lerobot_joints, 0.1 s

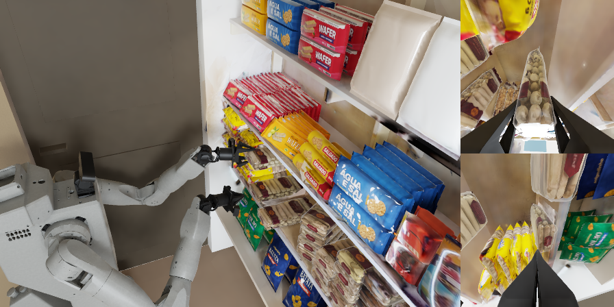R joints -45 -25 42 105 -118 38 -49, 735 -30 72, 97 14 -20, -20 -2 -98, 0. L joints 57 8 -26 -93 115 -15 -51, 792 -5 273, 94 -33 -4, 4 0 100, 50. Torso joints -625. Camera 208 -1202 1185, 31 77 -56, 93 -37 0
{"right_j1.pos": -45.5, "right_j2.pos": -24.5, "right_j3.pos": 42.4, "right_j4.pos": 105.1, "right_j5.pos": -117.7, "right_j6.pos": 38.2, "right_j7.pos": -49.0, "right_grip.pos": 0, "left_j1.pos": 56.7, "left_j2.pos": 8.5, "left_j3.pos": -26.4, "left_j4.pos": -92.8, "left_j5.pos": 115.0, "left_j6.pos": -15.0, "left_j7.pos": -51.4, "left_grip.pos": 56, "t1.pos": -625.0}

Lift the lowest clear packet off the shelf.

{"right_j1.pos": -45.6, "right_j2.pos": -24.5, "right_j3.pos": 42.3, "right_j4.pos": 105.0, "right_j5.pos": -117.4, "right_j6.pos": 38.4, "right_j7.pos": -49.0, "right_grip.pos": 0, "left_j1.pos": 57.0, "left_j2.pos": 8.7, "left_j3.pos": -26.4, "left_j4.pos": -93.0, "left_j5.pos": 114.5, "left_j6.pos": -15.1, "left_j7.pos": -50.7, "left_grip.pos": 48, "t1.pos": -625.0}
